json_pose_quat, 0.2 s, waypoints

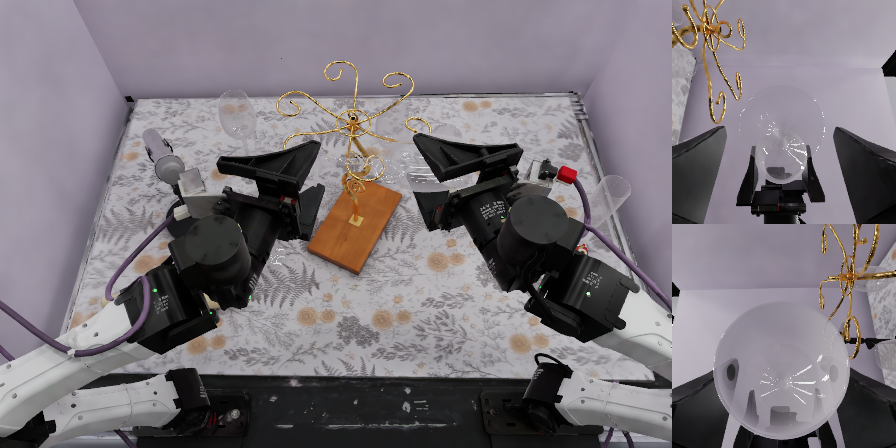R 240 -75 416, 94 33 0, -1 1 -100, 74. L 226 73 415, 95 -30 0, 0 2 100, 90. Camera -169 26 934, 52 2 -86, 0 -100 -3
{"right": {"position": [0.240, -0.075, 0.416], "rotation": [0.578, -0.576, 0.412, -0.405], "gripper": 0.074}, "left": {"position": [0.226, 0.073, 0.415], "rotation": [0.575, 0.567, 0.422, 0.413], "gripper": 0.090}}

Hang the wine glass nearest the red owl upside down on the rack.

{"right": {"gripper": 0.061}, "left": {"position": [0.233, 0.069, 0.421], "rotation": [0.582, 0.560, 0.420, 0.414]}}
